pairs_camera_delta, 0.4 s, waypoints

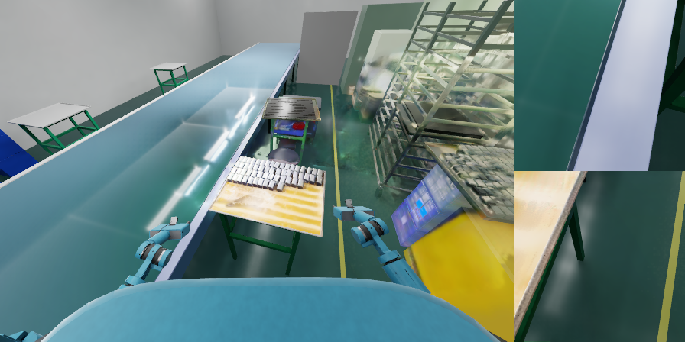R 441 193 905, 4 0 100, 100 -3 -4, 72. L -393 276 909, 1 -1 100, 100 -3 -1, 72. Base. Camera 905, -3 -73 -68

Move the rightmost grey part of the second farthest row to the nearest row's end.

R: position x=+0 y=+0 z=+0 | L: position x=-1 y=+0 z=+0 rotation rx=+0.0 ry=-0.1 rz=+0.0 | base forward=+19 left=-7 turn_left=+2.0
